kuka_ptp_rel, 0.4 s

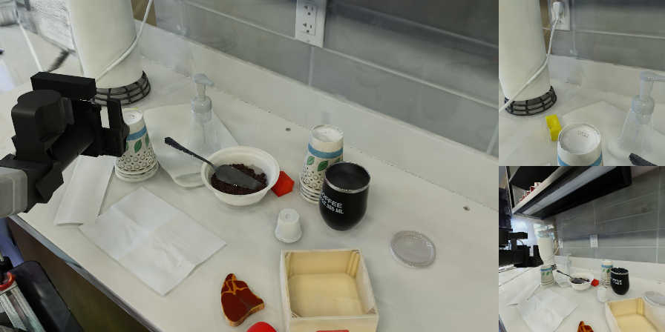R joints 37 68 40 20 0 1, 319 245 169, 79 60 -13, 61 -79 -1, 74. Camera 41 -487 696, 50 59 -64, 77 -64 0

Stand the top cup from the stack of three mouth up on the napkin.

PTP_REL {A1 -0.40, A2 0.03, A3 -0.48, A4 0.57, A5 -0.74, A6 -0.19}
